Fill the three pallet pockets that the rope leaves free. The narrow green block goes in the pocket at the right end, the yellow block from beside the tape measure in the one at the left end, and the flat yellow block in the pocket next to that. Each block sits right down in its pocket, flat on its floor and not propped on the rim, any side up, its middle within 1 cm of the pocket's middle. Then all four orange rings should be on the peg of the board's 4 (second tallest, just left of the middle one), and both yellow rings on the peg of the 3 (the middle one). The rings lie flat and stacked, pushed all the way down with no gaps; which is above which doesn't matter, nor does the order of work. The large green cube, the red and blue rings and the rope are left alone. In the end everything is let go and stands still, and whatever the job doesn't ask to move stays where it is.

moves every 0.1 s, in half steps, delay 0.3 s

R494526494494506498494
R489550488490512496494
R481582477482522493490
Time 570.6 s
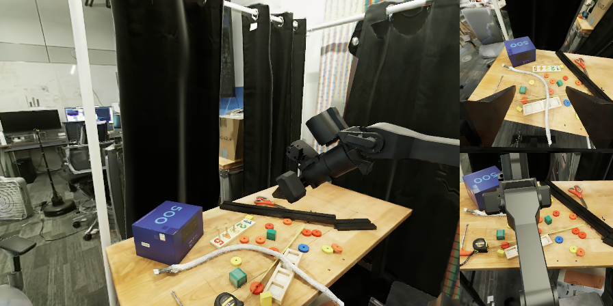C515 R532565383447563557572498569087

R477600473478526491492
R475612471474530491487
R475616471474530491495
R475614469476530491485
R475614469476530491500
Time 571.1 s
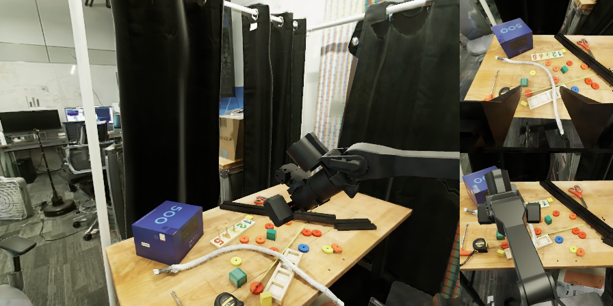C515 R527586377462574555583503555066

R473612469476530491485
R473610469476528491500
R479590475480524493489
R483572479484518493500
R490536490492510498495
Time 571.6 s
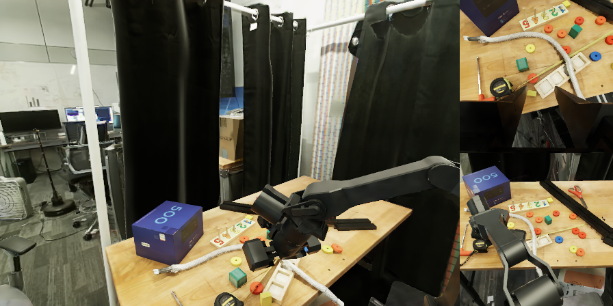C515 R521614369482587545595504531035

R496510498
hold
hold
hold
hold
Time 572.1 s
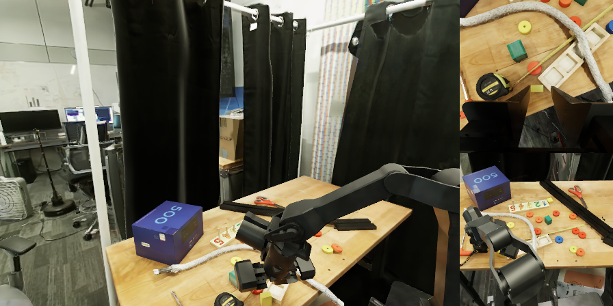C515 R519623366488591541598503522035

hold
R492514498498502498500
R482530495498504496500
R486542495
R494542500
R500530502
R502520500
R500508498
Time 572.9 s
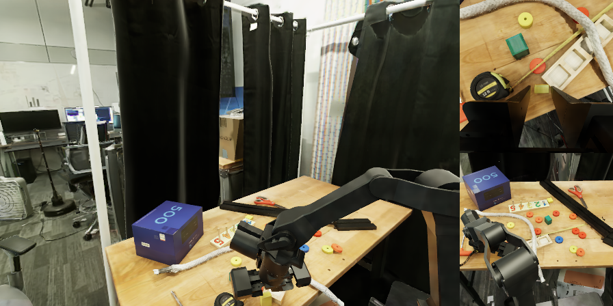C515 R517630365490591540598502520035

R500506498
hold
hold
hold
hold
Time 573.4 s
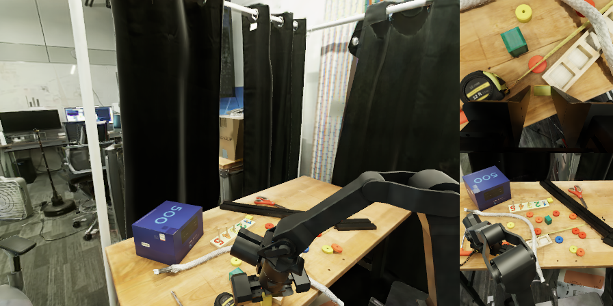C515 R517632366490591540598501520035

hold
R502500500500500500483
R500500500500500500482
R500500502500502500492
R500500500500500500494
R500500500500500500494
R500500500500500500494
R502474498500500500504
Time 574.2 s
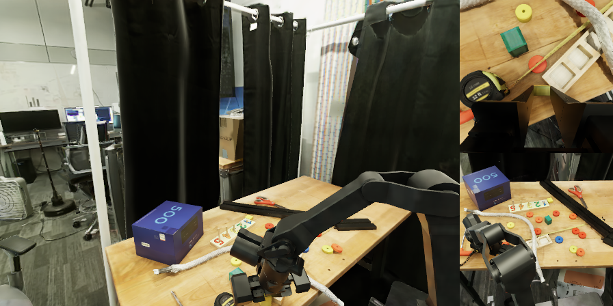C515 R517632366490591540598501520024

R500446500
R504430506500494502500
R512434510500486500500
R515460517502462500500
R515480519504442500500
R521496523504432498500
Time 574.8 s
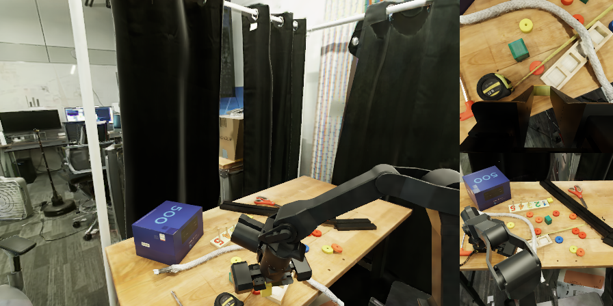C515 R518621367489591540597501524024

R523498525504430498500
R521500521502434500500
R519502517502438500500
R513508515502458500500
R511516512502474500500
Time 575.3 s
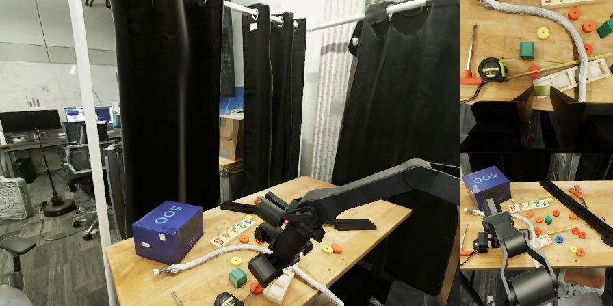C515 R524619372468591527566500575024

R506530506502490500500
R502540504
R498528500
R500508500
hold
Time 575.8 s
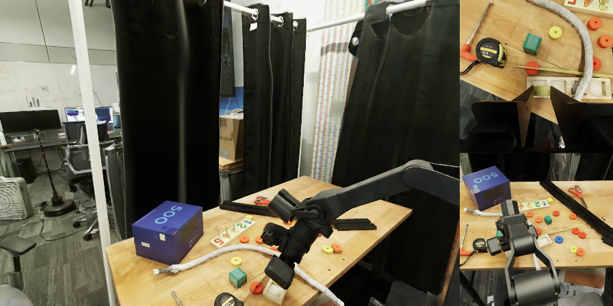C515 R526625374464590522552500585023

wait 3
R498510500
R496520498496502500500
R498520500
R500518500
R498516500
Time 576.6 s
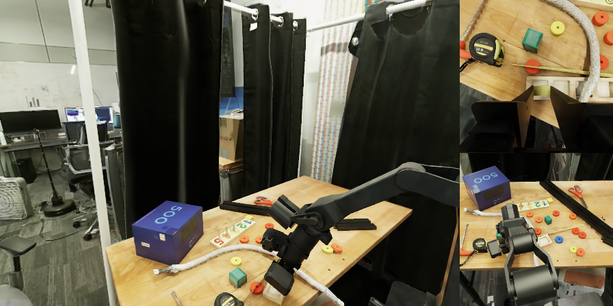C515 R526628374464591522553500585023

R498518500
R500510500500498500514
R500502500502500500512
R498500500500500500507
hold
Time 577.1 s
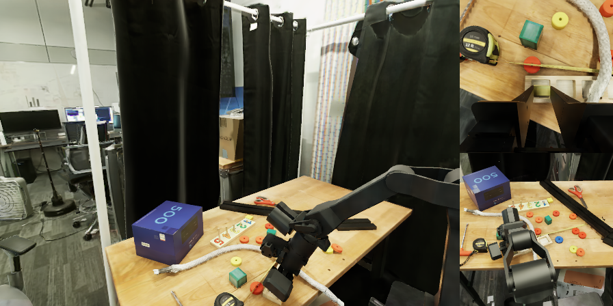C515 R526632374464591522554501584027

hold
hold
hold
hold
hold
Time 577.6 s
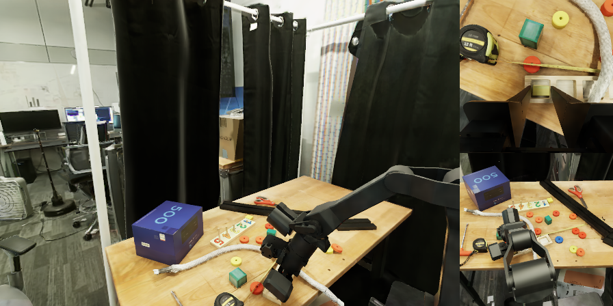C515 R526632374464591522554501584034

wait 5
R500470504
R502442508
R508448556504496502500
R514472597504492502500
R519488625504492502500
R519496629504492502500
R520498633502492502500
R520496633502492502500
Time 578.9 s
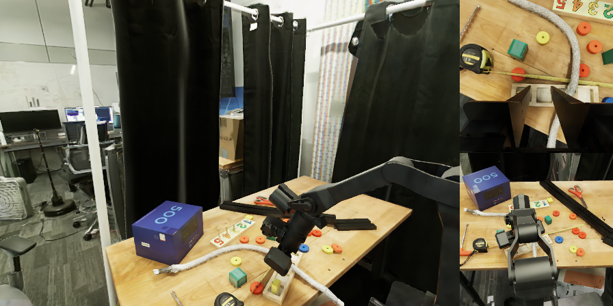C515 R528623391463590522550500586034

R521496631504492502500
R519496631504492504500
R516498607504492502500
R512498585502494502500
R506500544
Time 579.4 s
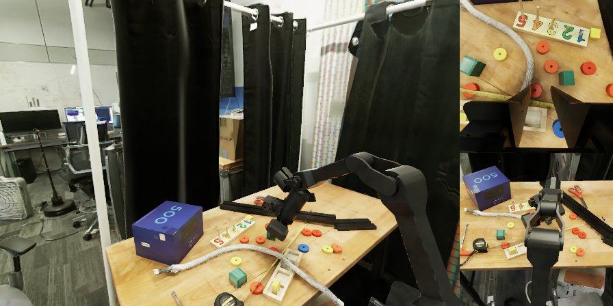C515 R533623427458589521544500590034

R501502514
hold
hold
hold
hold
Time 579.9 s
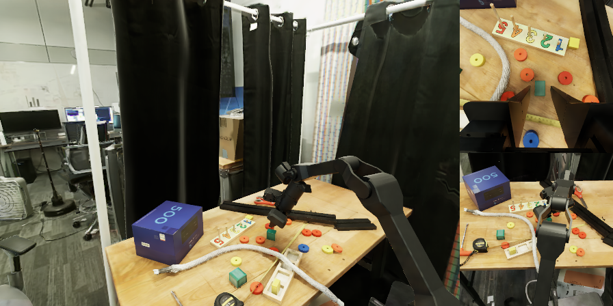C515 R534623434457588520542500591034

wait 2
R498520502
R498540504
R500548502
R498540500
R498522500
R500516500
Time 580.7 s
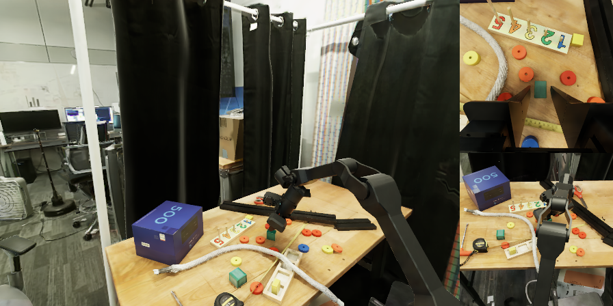C515 R534629435457588520542500591034

R500506500
hold
hold
hold
hold
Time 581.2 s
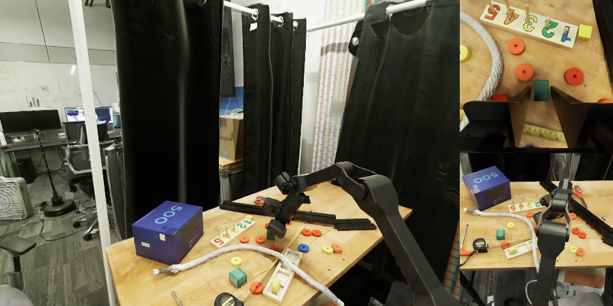C515 R534633435457588520542500591034

hold
R500498502500500500480
R500498502500500500480
R500500500500500500491
R500500500500500500494
R500502500498500500494
R500502500500500500494
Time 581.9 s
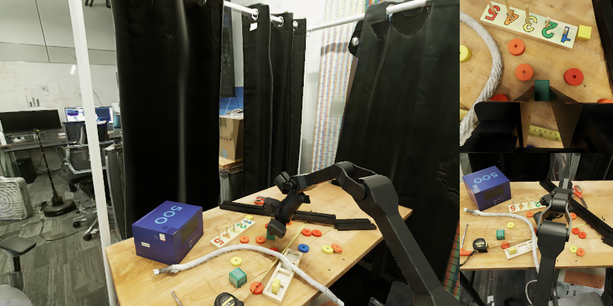C515 R534633435457588520542500591020

R502474500500500500504
R500446498
R505428486
R511426472502504500500
R529460433500510500500
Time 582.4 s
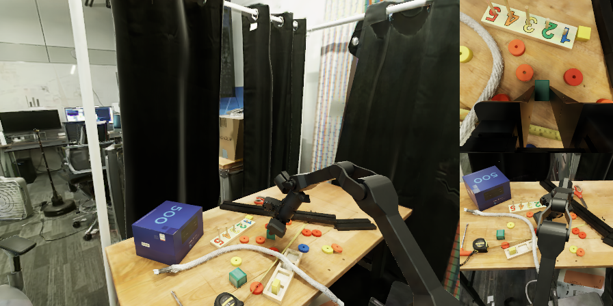C515 R534629434458589519542501591020

R544492404498512500500
R548508396500512500500
R544504402502512500500
R531512429500510500500
R522524453498508500500
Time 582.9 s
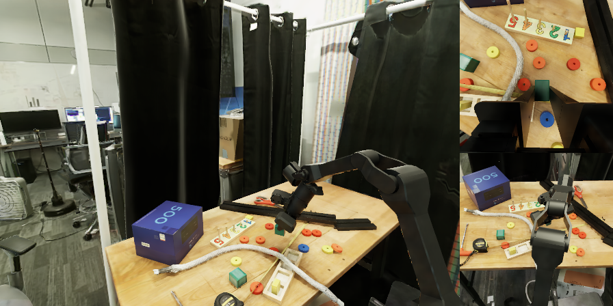C515 R541619417459588522548500588020

R509532480
R504540494
R500526502
R500508500
hold
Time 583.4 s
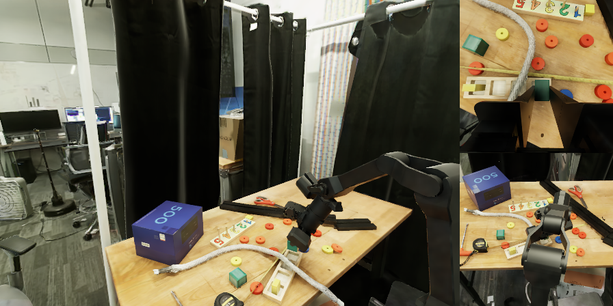C515 R546625407460588525553500585020

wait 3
R500510502
R498518500502500500500
R498520500
R500518500
R500518500
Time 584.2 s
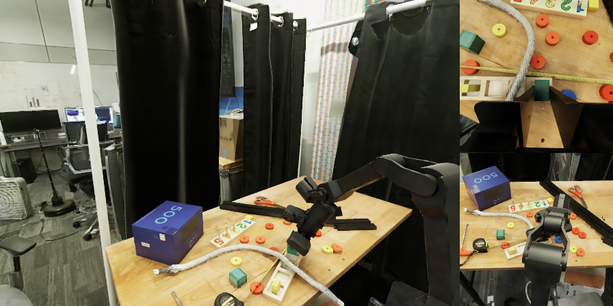C515 R546628407460588525553500585020

R500518500
R500512500500500500514
R500504500500500500511
R500500500500500500507
hold
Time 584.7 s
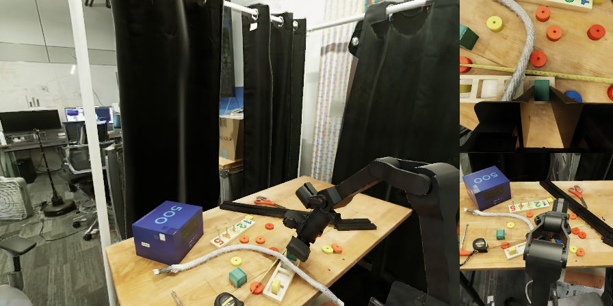C515 R546632407460588526553499585023

R500500500500500500505
hold
hold
hold
hold
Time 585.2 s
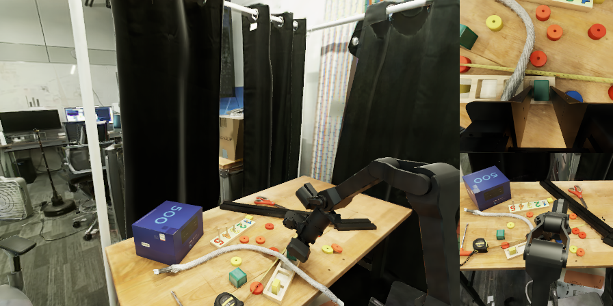C515 R546632407460588526553499585030

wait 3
R504474500
R506446500
R520452507502522504500
R534474509500544508500
R550494512500562512500
R557500514500566510500
R559504514501566512506
R559502514501568512506
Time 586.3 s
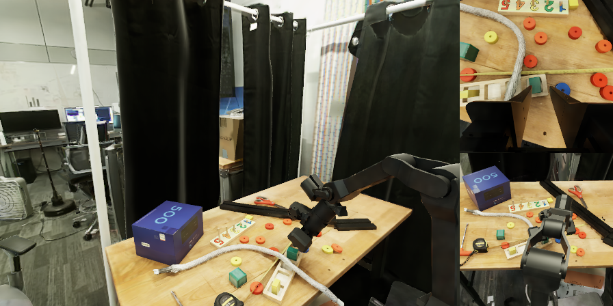C515 R552624408465587535573502569030

R559502514500568512506
R560504512500568512500
R562504513501568512500
R562504513501566512500
R561500515501566512505
